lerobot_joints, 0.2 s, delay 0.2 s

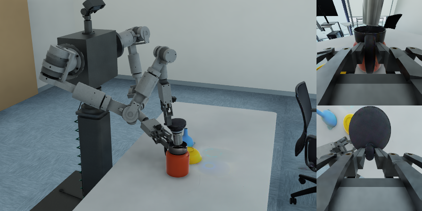R joints 159 -91 -101 -84 33 137 16, 418 -119 296, 9 11 -99, 57 -82 -4, 22. L joints 75 98 -21 -76 65 53 -91, 404 -45 133, 81 -52 -28, -54 -84 1, 24. Camera 928 -1684 976, -32 88 -34, 94 34 0
{"right_j1.pos": 159.5, "right_j2.pos": -90.7, "right_j3.pos": -101.0, "right_j4.pos": -84.0, "right_j5.pos": 32.8, "right_j6.pos": 137.0, "right_j7.pos": 16.1, "right_grip.pos": 30, "left_j1.pos": 75.0, "left_j2.pos": 97.5, "left_j3.pos": -20.9, "left_j4.pos": -76.0, "left_j5.pos": 65.0, "left_j6.pos": 53.1, "left_j7.pos": -90.8, "left_grip.pos": 33}

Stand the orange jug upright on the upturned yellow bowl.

{"right_j1.pos": 160.0, "right_j2.pos": -91.8, "right_j3.pos": -103.1, "right_j4.pos": -78.0, "right_j5.pos": 31.5, "right_j6.pos": 135.0, "right_j7.pos": 14.7, "right_grip.pos": 0, "left_j1.pos": 75.0, "left_j2.pos": 98.1, "left_j3.pos": -20.8, "left_j4.pos": -76.2, "left_j5.pos": 63.7, "left_j6.pos": 54.1, "left_j7.pos": -88.3, "left_grip.pos": 0}
